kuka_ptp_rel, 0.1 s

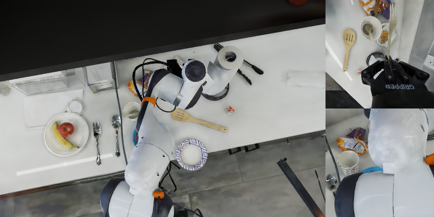R joints -11 40 -17 -73 19 133 59, 766 -319 207, 36 -9 -93, 93 -4 36, 9. Camera 322 -159 1265, 27 -2 -96, -8 -100 0

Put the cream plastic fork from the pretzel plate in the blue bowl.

PTP_REL {A1 1.23, A2 -1.89, A3 -0.70, A4 -2.84, A5 -1.25, A6 0.62, A7 0.86}
GRIP(0.3)
